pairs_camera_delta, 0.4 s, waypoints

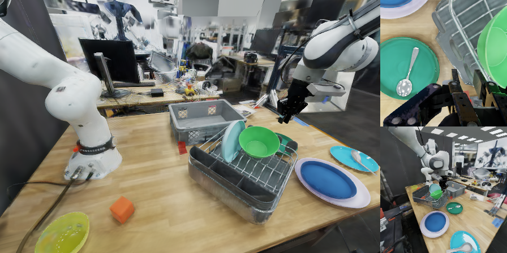R 397 -27 645, -13 85 51, -96 3 -29, 25. Camera 536, 2 -84 -55

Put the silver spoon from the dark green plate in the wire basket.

position x=+67 y=+59 z=+135 rotation rx=+0.2 ry=+18.3 rz=+4.8 grip=-1
